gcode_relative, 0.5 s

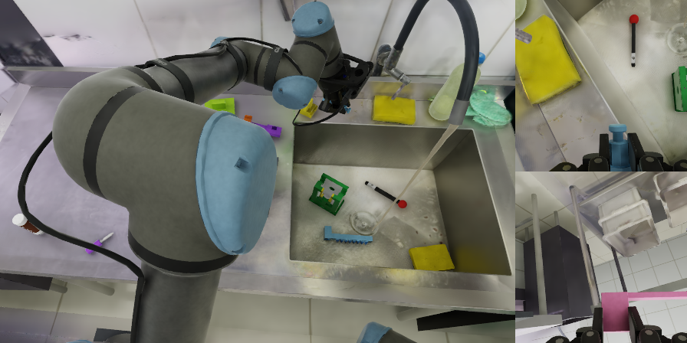R -319 223 318, 21 83 -51, -92 35 19, 25. L 658 -141 331, 9 -38 -92, -83 49 -28, 19. Camera 73 10 1020, 47 8 -88, 9 -100 -4

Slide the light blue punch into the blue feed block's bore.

T1 G91 G1 X0.0 Y0.0 Z0.0 A0.0 B0.0 C0.0 S0.0
T2 G91 G1 X-78.2 Y173.5 Z41.9 A4.7 B8.6 C14.6 S0.0
